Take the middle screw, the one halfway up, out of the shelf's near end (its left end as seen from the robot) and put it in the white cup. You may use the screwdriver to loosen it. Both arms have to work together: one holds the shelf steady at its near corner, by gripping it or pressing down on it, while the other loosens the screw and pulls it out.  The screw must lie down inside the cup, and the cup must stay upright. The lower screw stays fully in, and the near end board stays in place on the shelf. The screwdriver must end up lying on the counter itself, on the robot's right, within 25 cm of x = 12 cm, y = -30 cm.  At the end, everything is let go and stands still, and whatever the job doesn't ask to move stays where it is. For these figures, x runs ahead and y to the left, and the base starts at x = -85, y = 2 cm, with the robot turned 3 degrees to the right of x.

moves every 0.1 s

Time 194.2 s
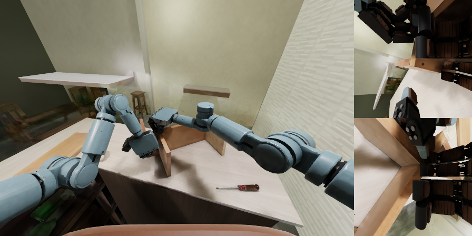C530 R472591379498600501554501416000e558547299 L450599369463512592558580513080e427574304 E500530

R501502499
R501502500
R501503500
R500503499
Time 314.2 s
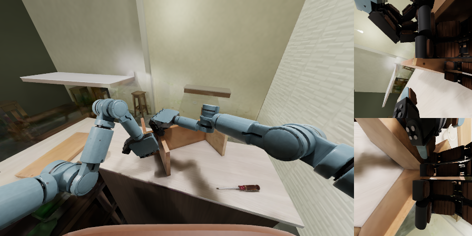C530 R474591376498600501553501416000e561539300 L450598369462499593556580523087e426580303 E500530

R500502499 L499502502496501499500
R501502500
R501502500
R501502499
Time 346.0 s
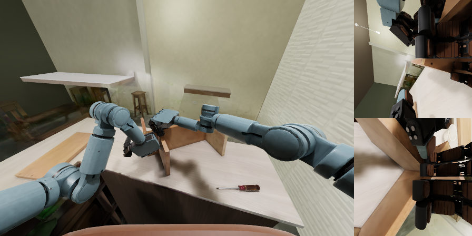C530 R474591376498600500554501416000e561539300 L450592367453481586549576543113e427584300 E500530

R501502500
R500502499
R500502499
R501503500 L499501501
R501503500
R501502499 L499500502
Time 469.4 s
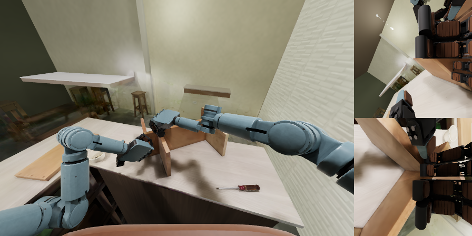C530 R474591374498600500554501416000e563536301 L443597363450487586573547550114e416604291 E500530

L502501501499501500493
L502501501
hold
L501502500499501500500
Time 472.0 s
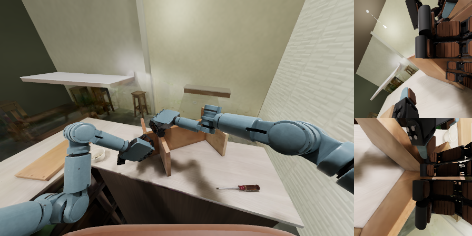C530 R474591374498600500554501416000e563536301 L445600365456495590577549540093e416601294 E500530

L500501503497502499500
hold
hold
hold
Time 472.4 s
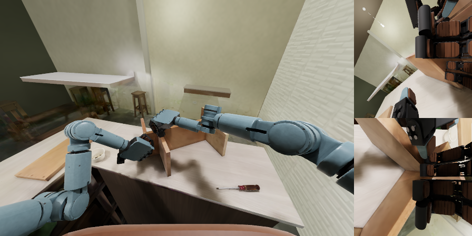C530 R474591374498600500554501416000e563536301 L445600366457498590578550538092e416600295 E500530

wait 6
L500501501499501500500
L500501501498502500500
L500501502498502499500
hold
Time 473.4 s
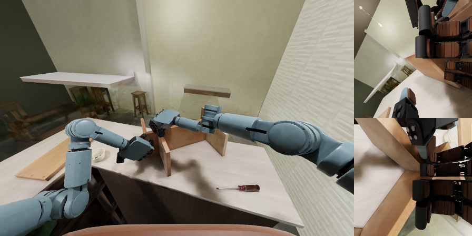C530 R474591374498600500554501416000e563536301 L445601366460500591579550535091e416599296 E500530

L500501501498501500494
L500502501497502500493
L500501502497502499500
L500501502497502499500
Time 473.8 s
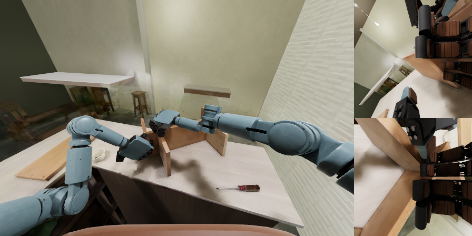C530 R474591374498600500554501416000e563536301 L445601367463504593581551530086e416597297 E500530

L500502502497502499500
L500502502497502499500
L500501501
hold
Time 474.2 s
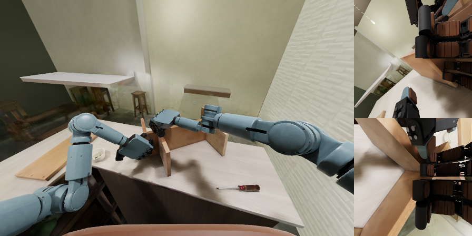C530 R474591374498600500554501416000e563536301 L446602368465507593582551527084e415596298 E500530

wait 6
L500499499
L501499498
hold
hold
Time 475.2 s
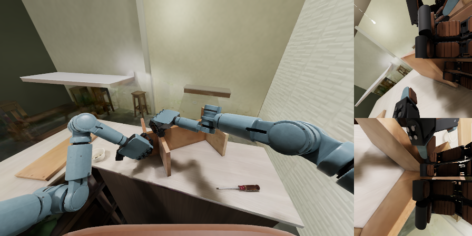C530 R474591374498600500554501416000e563536301 L445601367464507593582551528085e415596298 E500530

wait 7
L499500499501500498500
L499501499502500497500
L499502499501500498500
hold
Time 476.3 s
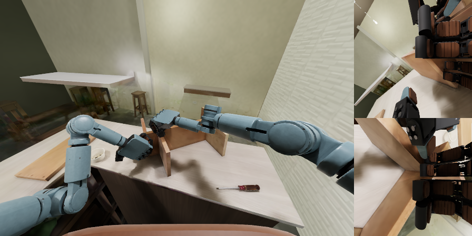C530 R474591374498600500554501416000e563536301 L445601367464507593583548529085e415598297 E500530

hold
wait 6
L500501500501500498500
L499502499502500497500
L499503499501500497500
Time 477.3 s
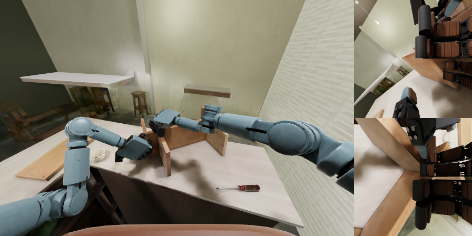C530 R474591374498600500554501416000e563536301 L445602367464506593584545529086e415599296 E500530

L499503500501500496500
L499502500501500497500
hold
hold
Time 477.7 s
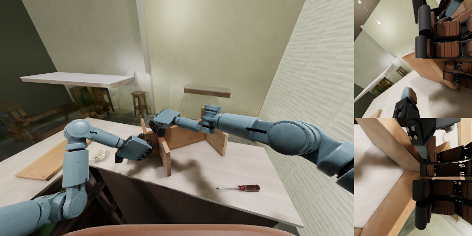C530 R474591374498600500554501416000e563536301 L445602367465507593586542530085e414601295 E500530

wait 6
L500501499501500498500
L499502499502500497500
L499503499502500497500
L499502499502500496500
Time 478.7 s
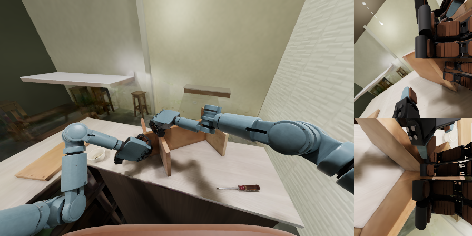C530 R474591374498600500554501416000e563536301 L444603367465506593587538531086e414603293 E500530

L499502499501500496500
L499503499501500496500
L498503499502500496500
L498502499502500496500
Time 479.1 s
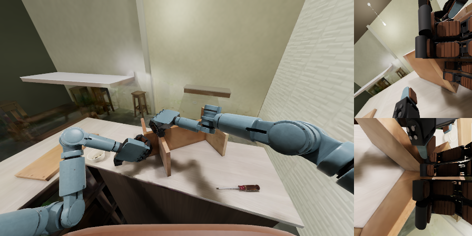C530 R474591374498600500554501416000e563536301 L444604367465506594589532531085e413606291 E500530

hold
hold
hold
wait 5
L500501500501500499500
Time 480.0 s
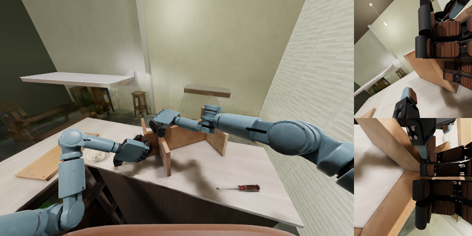C530 R474591374498600500554501416000e563536301 L443604366465505594590530532086e413607290 E500530

L500502500501500497500
L499503500501500496500
L499503500502500496500
L499503499502500496500
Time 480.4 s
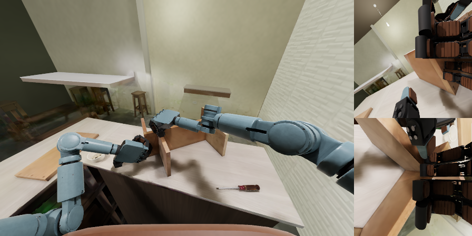C530 R474591374498600500554501416000e563536301 L443605366466505594591525532085e413609288 E500530

L499502499
L499502500501499498500
L499502500502500497500
L499503500501500496500
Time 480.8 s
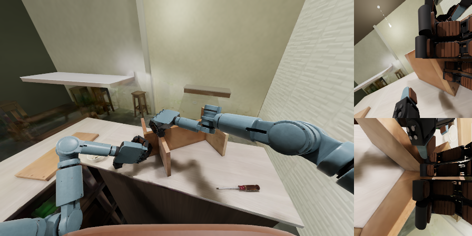C530 R474591374498600500554501416000e563536301 L443606366466505594592520533086e413611286 E500530

L499503500501500496500
L500503499502500496500
L500503499
hold
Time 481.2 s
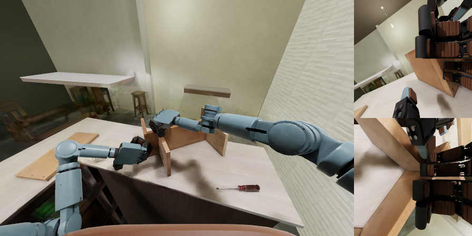C530 R474591374498600500554501416000e563536301 L443607366466505594593516533085e413613283 E500530

hold
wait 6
L499501500501500498500
L499502500502500496500
L499503500502500496500
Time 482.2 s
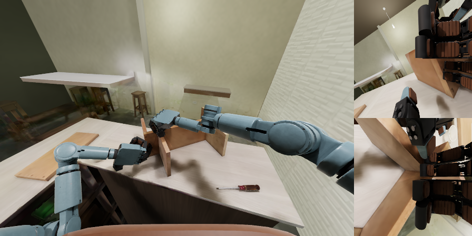C530 R474591374498600500554501416000e563536301 L443607366466504594594512533085e413614282 E500530

L499503499502500496500
L499503499501500496500
L500503500501500496500
L500502500502500496500
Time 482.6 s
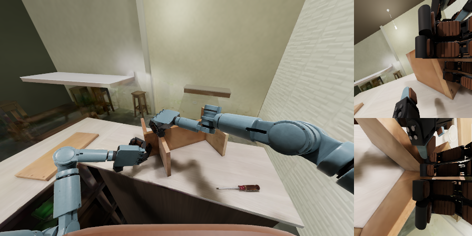C530 R474591374498600500554501416000e563536301 L442608366466504594594506533085e413616279 E500530

L499503499502500496500
L499503499502500496500
L499503500502500496500
L499503500502499496500
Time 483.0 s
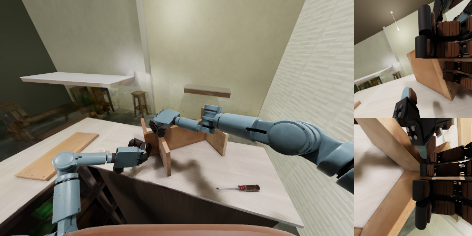C530 R474591374498600500554501416000e563536301 L442609366467503594594500533085e414618276 E500530

L499502500502499496500
L500502500501500497500
hold
hold
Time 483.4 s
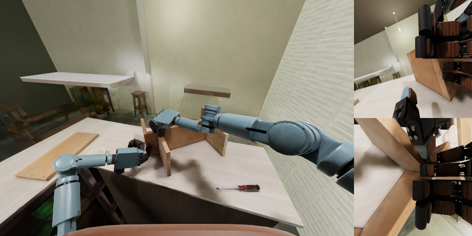C530 R474591374498600500554501416000e563536301 L442610365467503594594496533085e415619275 E500530

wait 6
L500502499501500497500
L500503499502500495500
L500504499501500495500
L500504500501500496500
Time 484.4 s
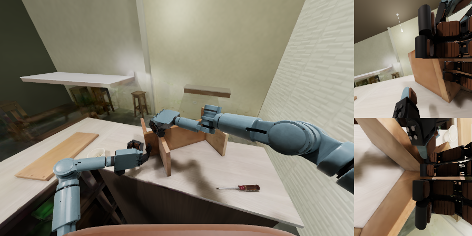C530 R474591374498600500554501416000e563536301 L442611365467503594594489533085e415620272 E500530

L500503500502500497500
L500503499501500497500
L499503499500500497500
L500502500501500497500
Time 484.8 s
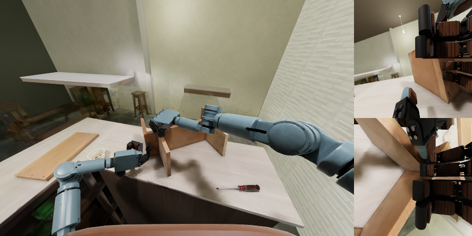C530 R474591374498600500554501416000e563536301 L442612365467502594593484533085e416621270 E500530

L500502500502500497500
L500503500501500497500
L500504500501500497500
L500503499501500496500
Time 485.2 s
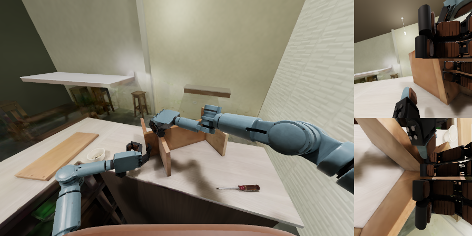C530 R474591374498600500554501416000e563536301 L442613365467501595592479532084e417622269 E500530

L501503499501500496500
L501503500502500497500
L500502500501500497500
hold
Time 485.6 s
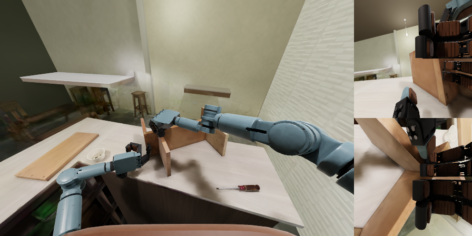C530 R474591374498600500554501416000e563536301 L442614365467501595591474532084e418622267 E500530

hold
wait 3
L500502500501500498500
L501504500502500495500
L501504500502500494500
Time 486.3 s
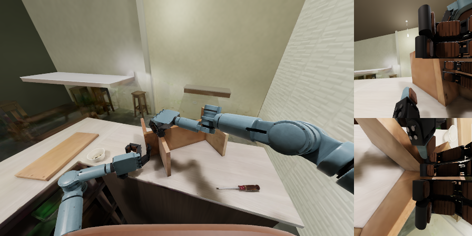C530 R474591374498600500554501416000e563536301 L443614365467500595590469531084e418623266 E500530

L501504500501500495500
L500504499501500496500
L500503500502500496500
L501502500
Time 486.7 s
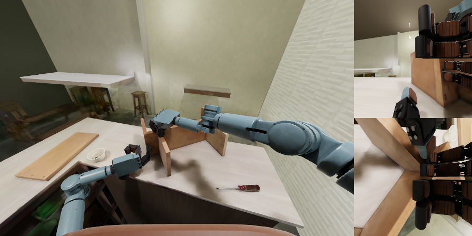C530 R474591374498600500554501416000e563536301 L443616365467500595588463530084e419623265 E500530

L501502500500500497500
L500502500501500496500
L500502500502500497500
L501503500502500497500
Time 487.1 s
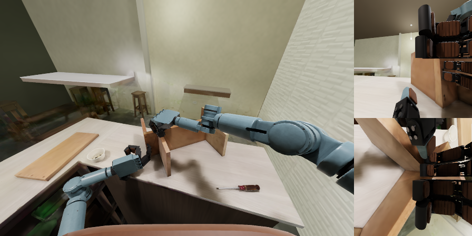C530 R474591374498600500554501416000e563536301 L443616365467499595586458529084e420623264 E500530

L501503500501500496500
L501502500501500496500
L501502500501500496500
L501503500501500496500
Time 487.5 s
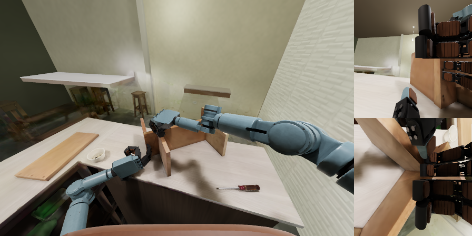C530 R474591374498600500554501416000e563536301 L443617365467499594583452528084e421623264 E500530

hold
hold
hold
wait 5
L499501498500496499500
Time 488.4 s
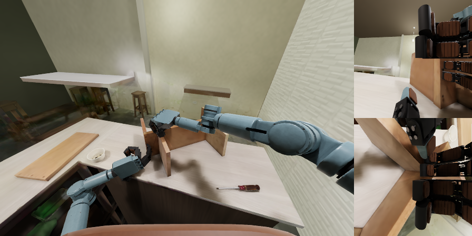C530 R474591374498600500554501416000e563536301 L443618365466499594582451529084e422623263 E500530

L498501496500493499500
L498501495499493499500
L498502495499493498500
L498502495499493499506
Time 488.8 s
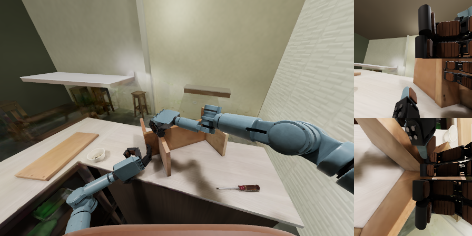C530 R474591374498600500554501416000e563536301 L443618363456501590578450538089e428623257 E500530

L498502495499493499506
L498501495500493499507
L498501495499493499506
L497502495499495499507
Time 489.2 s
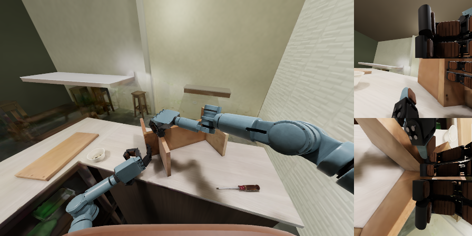C530 R474591374498600500554501416000e563536301 L442618361447502585573449546097e434622252 E500530

L496501496500497499506
L495501497500497499508
L495501498500497499507e497503491
L496501498499498500509e495504491
